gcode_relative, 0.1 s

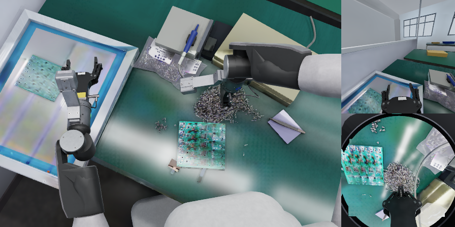R 426 -164 38, 0 0 -100, 98 -22 0, 2. L 577 230 174, 96 -12 -24, -13 -99 -2, 70. Camera 110 74 1070, 28 -6 -96, -21 -98 0

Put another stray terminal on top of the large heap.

T1 G91 G1 X1.8 Y-1.0 Z-1.0 A-0.3 B0.1 C0.2 S0.0
